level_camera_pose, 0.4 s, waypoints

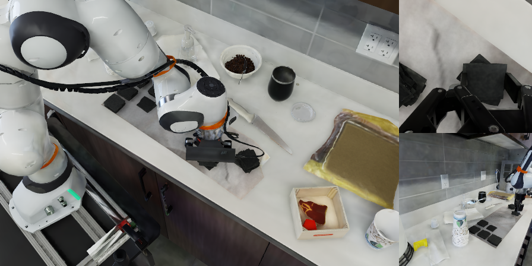R 25 1022 603, 0 100 0, -100 0 7, 49. Camera 1043, 0 82 57, 100 0 0
R506756401500600500400500507049

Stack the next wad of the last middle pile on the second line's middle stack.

R497749411500600500404500530009
